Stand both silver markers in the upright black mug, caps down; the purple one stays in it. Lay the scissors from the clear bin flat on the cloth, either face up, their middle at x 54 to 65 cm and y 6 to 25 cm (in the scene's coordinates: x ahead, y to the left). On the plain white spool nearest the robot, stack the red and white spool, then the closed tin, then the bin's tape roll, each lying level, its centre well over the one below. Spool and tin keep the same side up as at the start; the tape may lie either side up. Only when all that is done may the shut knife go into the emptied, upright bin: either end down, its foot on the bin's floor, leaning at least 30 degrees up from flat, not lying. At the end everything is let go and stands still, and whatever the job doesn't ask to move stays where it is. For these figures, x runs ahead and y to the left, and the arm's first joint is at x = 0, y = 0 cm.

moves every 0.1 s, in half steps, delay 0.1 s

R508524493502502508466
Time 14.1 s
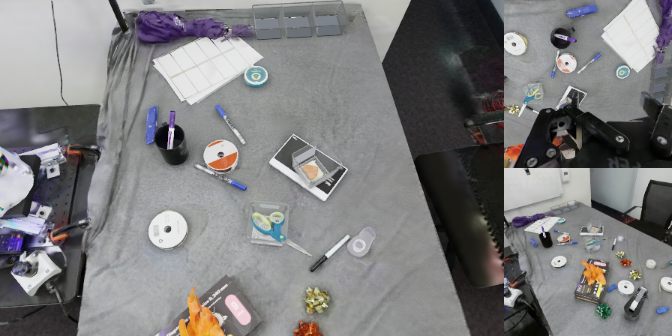C563 R454608398517598505515492599088e333540347

R515546486503506517466
R523572477505508525469
R529588471507510531480
R533592469509512534489
R525562480507508528500
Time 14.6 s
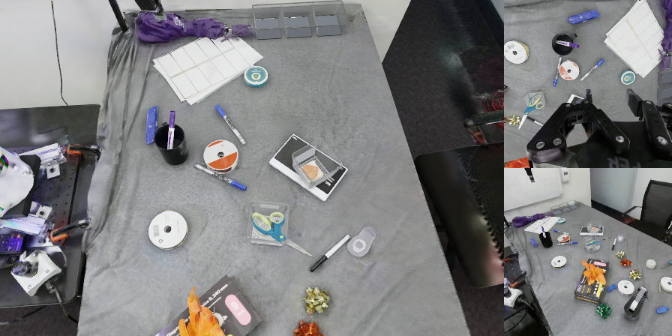C563 R457620394506600506521493598054e341540347

R524558481509506527500
R524558481508506530500
R523568477510506533500
R521552481509504527500
R525558480509504527500
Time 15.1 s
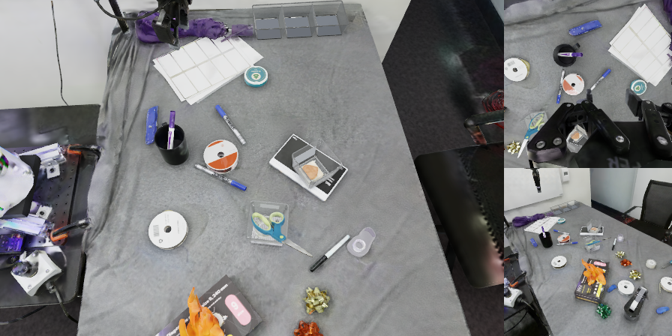C563 R461633390491599510528493596054e355542347

R525562480510504529500
R526570477510506533500
R522554482509504527500
R524560481509504527500
R523564484509504527500
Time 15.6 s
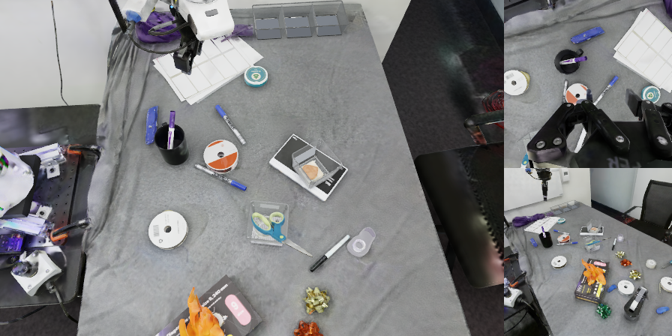C563 R465646386476596514534495594054e370546347

R524572481510506529500
R520554486510504524500
R521560485512504523500
R521564485510504524500
R522572482511504526500
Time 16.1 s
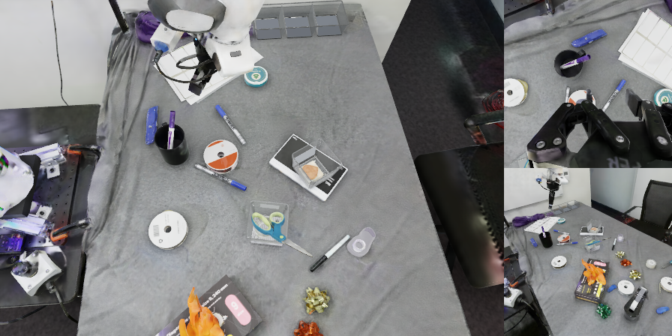C563 R469659383465592518538497592054e383553346

R518556487510502520500
R521562488510502520500
R518566487510504520500
R520574486511504522500
R514558489508504518500
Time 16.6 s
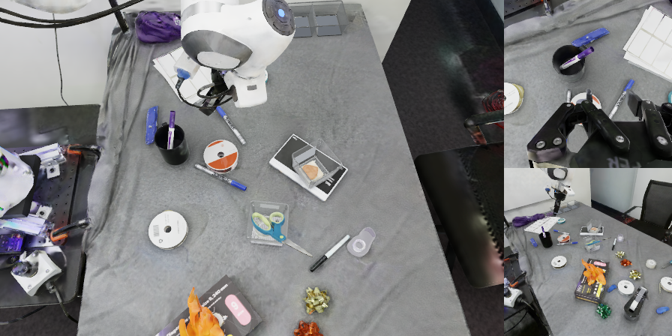C563 R472673380455587522542499591054e395562345

R514564489508502518500
R515568491509502515500
R515576491509502515500
R512558493508502514500
R509562492507502512500
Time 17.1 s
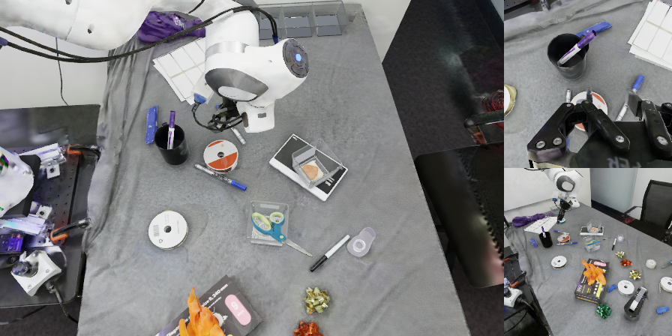C563 R474688378449583524544501590054e404573344

R509560495506500510500
R507558496508500509500
R507552496507500508500
R506542494506500506500
R507534496505500504500
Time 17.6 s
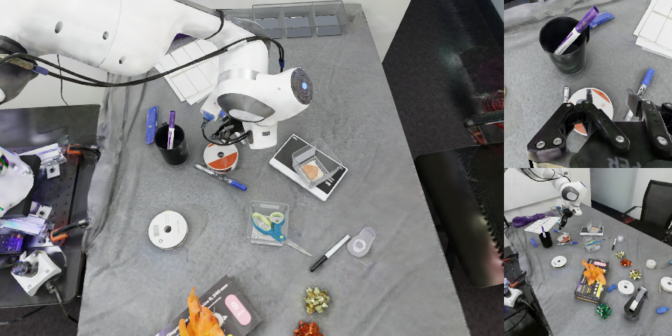C563 R475699378446580526545502589054e410581343

R505526497
R505520497
R505518497
R505518497
R504520495
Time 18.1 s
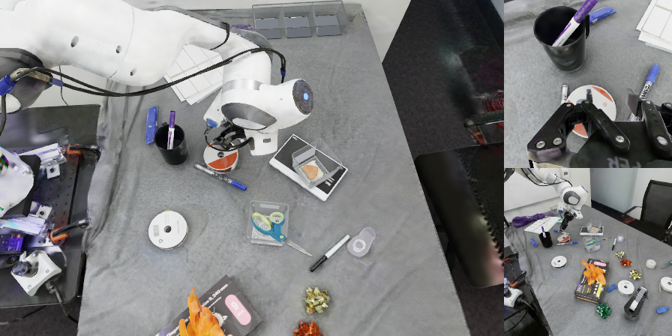C563 R475704378445579526545502589054e412585343

R504520495
R502516496
R502510496
R504506495
R504502495
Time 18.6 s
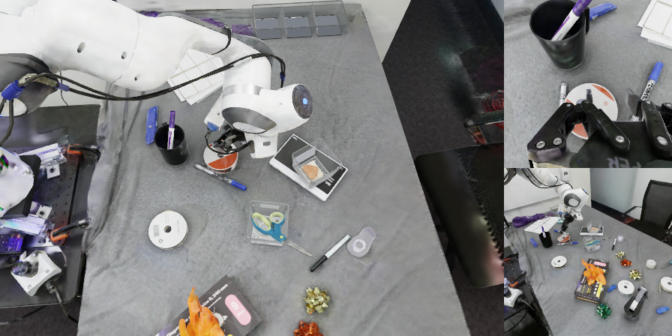C563 R475706378445579527545502589054e413587343

R504500495
R502500496
hold
hold
hold
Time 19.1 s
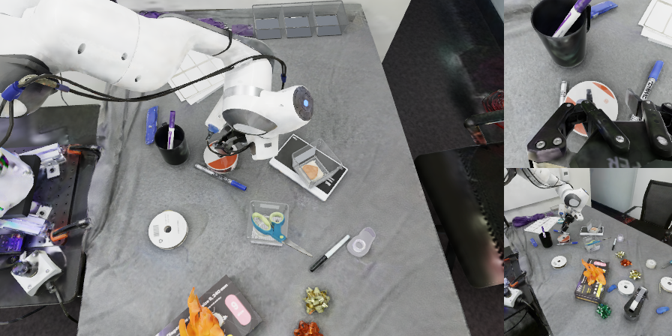C563 R475707377445579527545500590054e413588343

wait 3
R501516502
R505536504
R508544505
R508546505
R509540504
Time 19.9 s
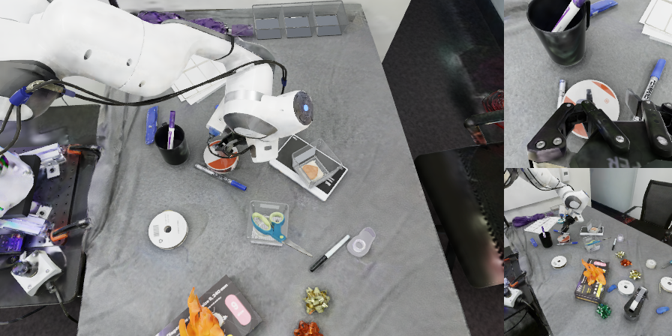C563 R475711377444578528545500589054e414590343

R509530504
R511524503
R508522502
R508522502
R507524500
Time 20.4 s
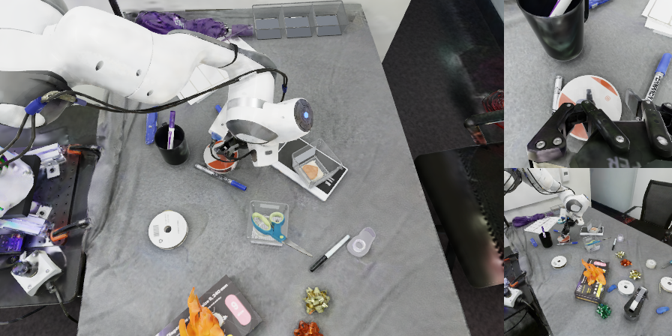C563 R476715378444578528545500589054e416594343

R507518500
R506514499
R506508499
R504506500
R504506500
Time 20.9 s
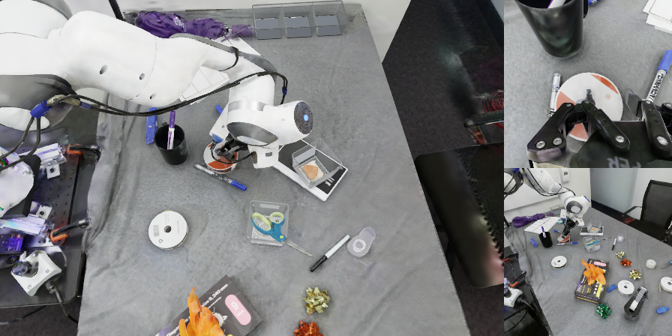C563 R476717378444578528545500589054e416596343

R504506500
R502504499499498498460
R501504497499498498460
R499504498499500498460
R498504501500500500460
R497504502500500500460
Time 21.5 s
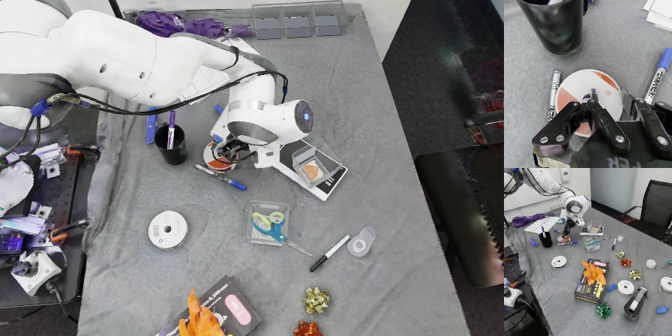C563 R477717378445579528545500589041e416595344

R497504502500500500460
R497484502
R497462502
R497430502
R496400500
R493388497
R486388496
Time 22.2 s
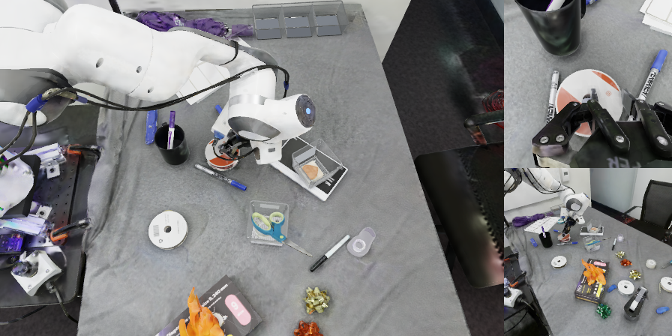C563 R479711378446580527544499590041e415593344

R481414495
R477442497499504505490
R475464496500504507490
R476474498500504507490
R479476496500504507490
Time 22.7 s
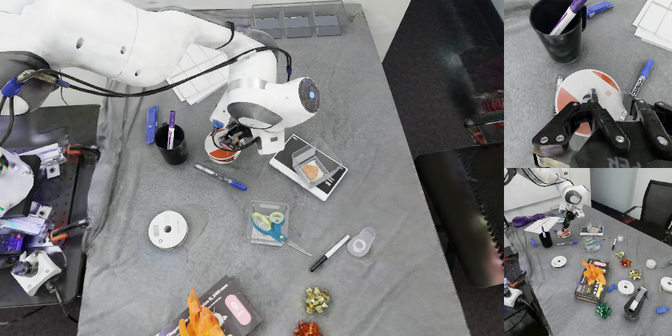C563 R479703378446580527543499590041e413587344

R482474497499504505490
R486474496499504505490
R490476499
R495484499
R498494501
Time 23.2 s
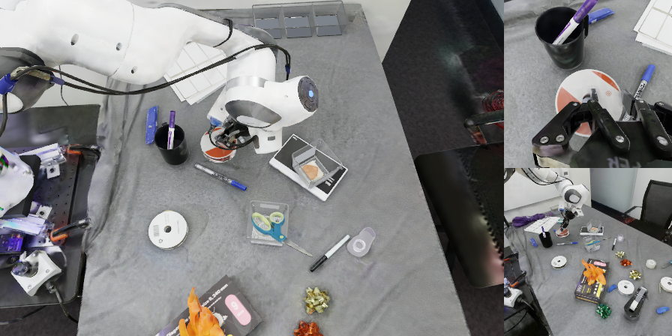C563 R477700378445579527544500590041e412585344

hold
R499506503
R501506502
R504504502
R505504501
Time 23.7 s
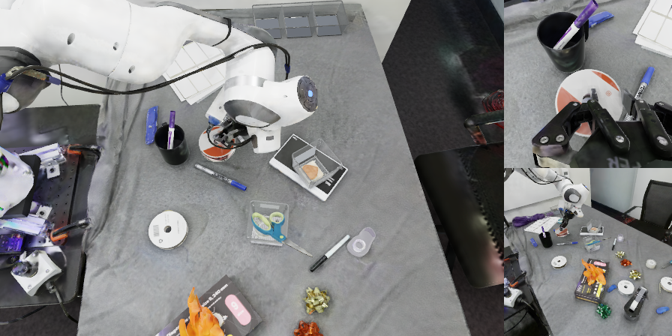C563 R476700378444578527544501590041e411584343

R505504501
R505504501
R505504501
R505504501
R493504481
R482506462
R468506438
R454504418
R447500411
R441494405500496496490
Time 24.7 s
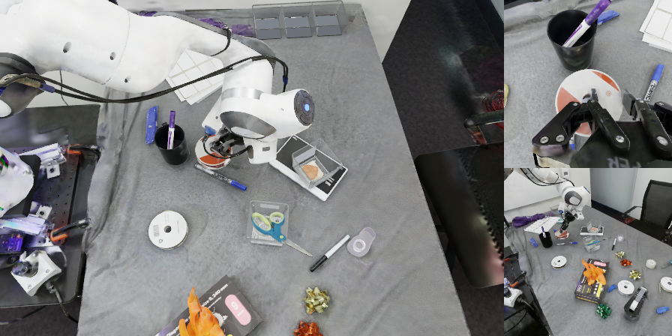C563 R472702370444577529547501588041e410583339

R438492404500494496490
R435492406500494496490
R435492406500492496490
R435492406500492496490
R436494408499492494490
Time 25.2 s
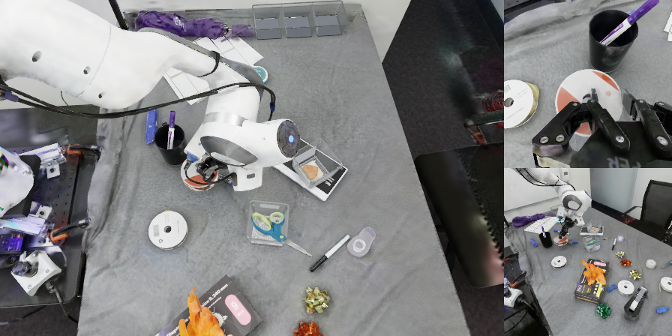C563 R463702354443577529547501588041e406576334

R436494408499492494490
R435494406499492494490
R436492408500494496490
R438494407500494496490
R440498407501494495490
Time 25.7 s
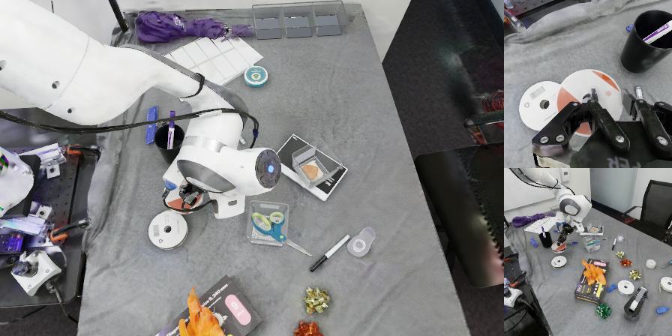C563 R454703338443577529547502588041e402571329

R450498423501492495490
R458502437501492495490
R464502447499492494490
R469508456499492494490
R471512459500492496490
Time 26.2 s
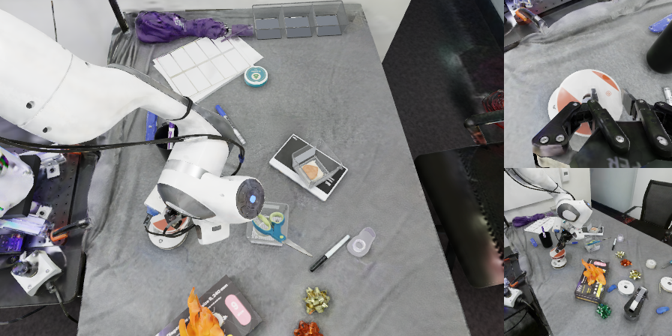C563 R447705328444577529547502588041e400569326

R479506468500492496490
R484510472500494496490
R488514477500494496490
R492518479501492495490
R493514481501492495490
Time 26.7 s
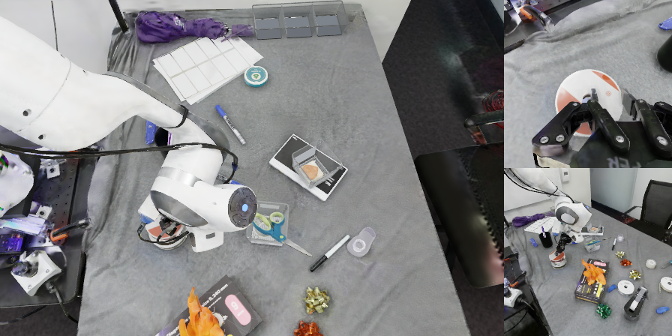C563 R444707325444578529547502588041e400569325

R496518481500492496490
R496520481501494497490
R497522483501494497490
R497524483501494497490
R500520484501494497490
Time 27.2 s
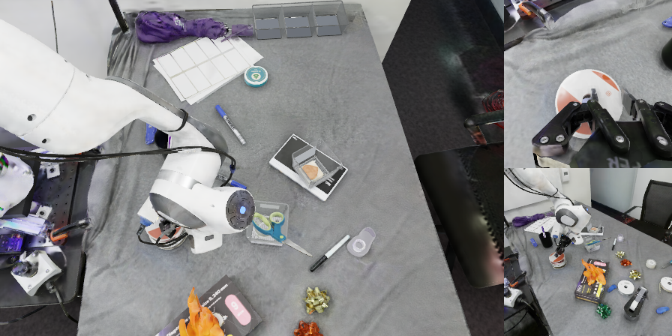C563 R444710325444578528547502588041e400570325

R500514484501494497490
R501508483500494496490
R503504482500492496490
R503502482500492496490
R501502483501492497490
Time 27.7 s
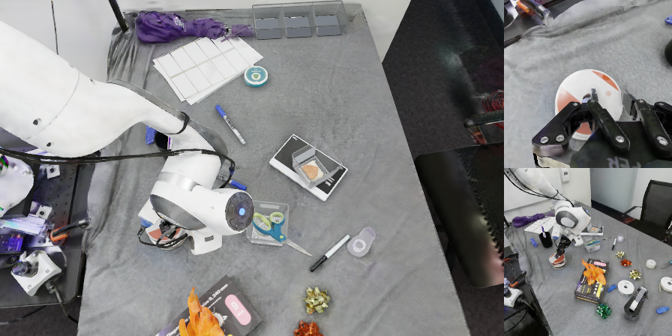C563 R443712325444578528546502589041e401571324

R501502486501494497490
R501500490
R502500496
hold
hold
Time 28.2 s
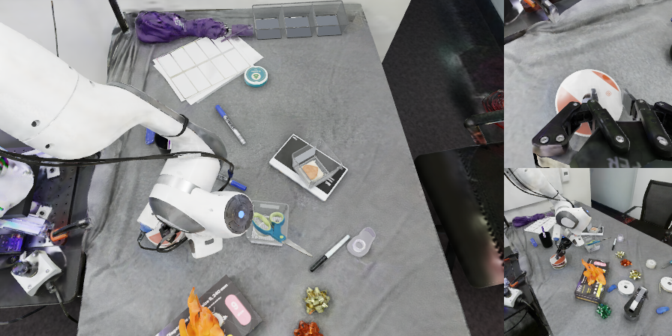C563 R443712323444578527544500590041e401571324

hold
hold
hold
hold
hold
hold
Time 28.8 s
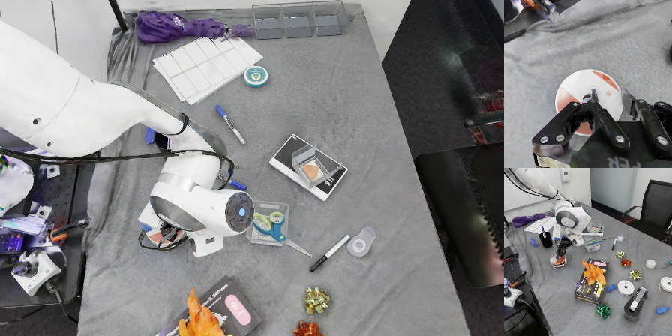C563 R444712323444579527544501590041e401571325

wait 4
R500500500500502500514
R500500500500502500511
R500500500500502500511
hold
hold
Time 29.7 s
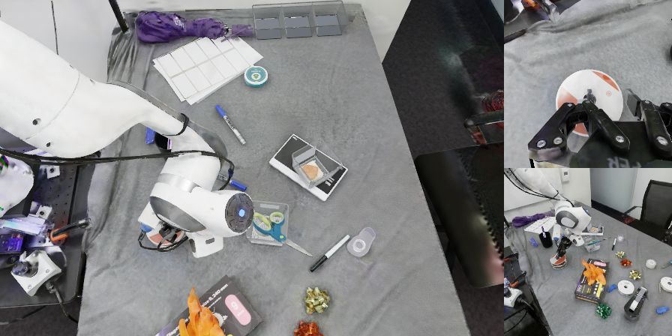C563 R444712323444579527544501590052e400570325

hold
R503476505
R505454509498502497500
R519442533495502487500
R529436557488502477500
R519450556490502480500
R520464572487504475480
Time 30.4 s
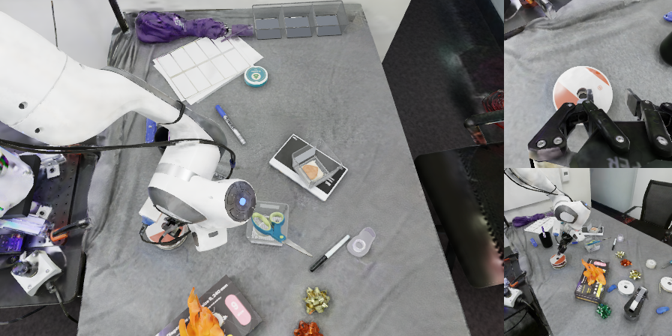C563 R450705326451584523544501590052e397566328

R521478578484506470480
R516488567486506473484
R518490573485506471494
R524492576483506468500
R519492563488506472500
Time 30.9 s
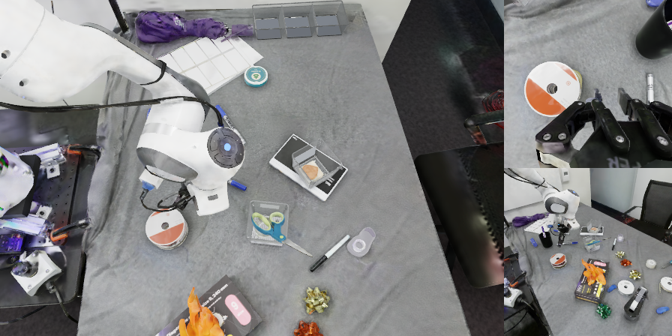C563 R457704338467593516545501589032e392560335

R520492569485504471500
R523494570483504468500
R520494558486504473500
R516500558486502476500
R513502550487502478500
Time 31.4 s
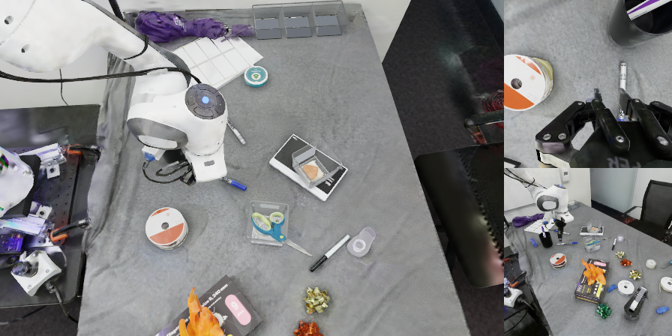C563 R464704351485599508547500588032e389557341

R514506543487502478500
R510506536489502481500
R503504521492502486500
R500510512494502490500
R499514503496502493500
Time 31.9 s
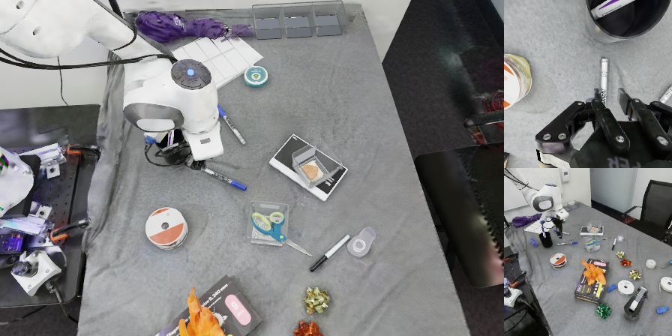C563 R467706358496600503548499588032e389557346

R498518501495502496500
R497522502
R498524504495500496500
R499526505
R499524505
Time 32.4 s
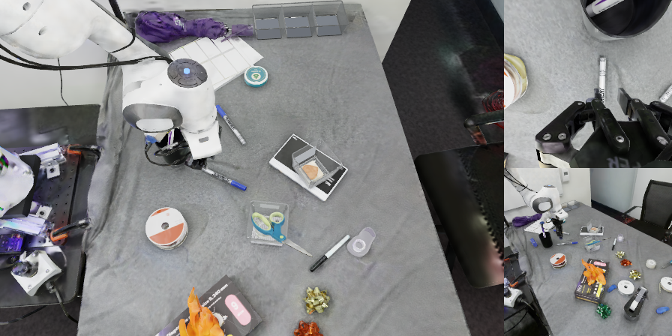C563 R468708359499600501549499587032e390558347

R498520504
R498514501
R497508499
R499506498
R499506498
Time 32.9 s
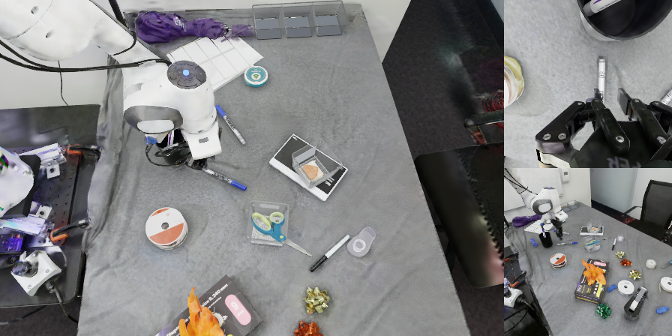C563 R468709359499600501549500587032e391559347

R498506501
R498506501
R498504501
hold
hold
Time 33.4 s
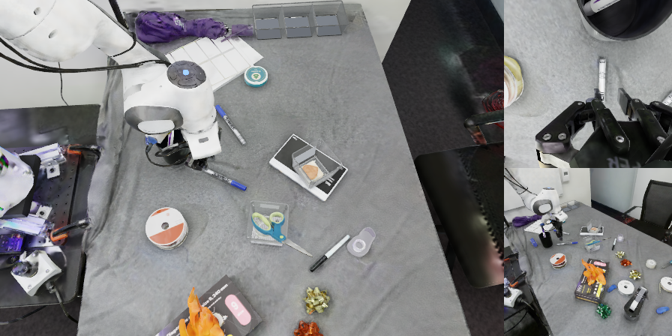C563 R468710359500600500549500587032e392560348

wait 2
R498520497
R497540495
R497552495
R497554495
R500548496
R503540498
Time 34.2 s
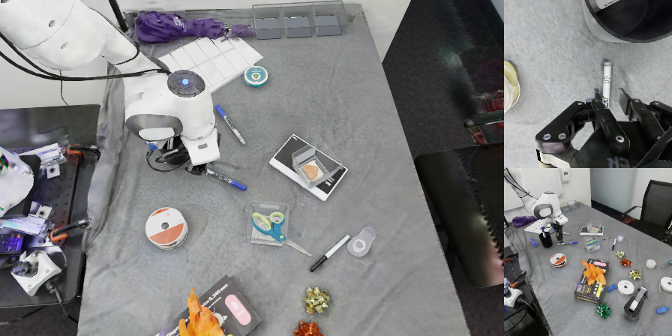C563 R466718358500600500549500587032e395562348

R509534499
R510530501
R510522501
R510514501
R510508501
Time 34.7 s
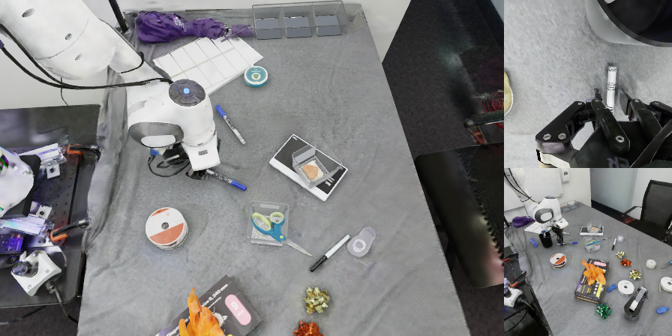C563 R466723358500600500549500587032e398566348

R510502501
R507502500
hold
R499502498500500500468
R497500499500500500468
